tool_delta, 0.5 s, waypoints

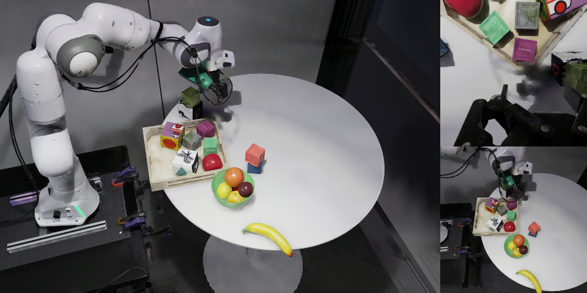R -35 1044 1138, 0 100 2, -75 -1 66, 84. Camera 1222, 0 76 65, 100 0 0

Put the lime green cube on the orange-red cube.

R493618508502503509499
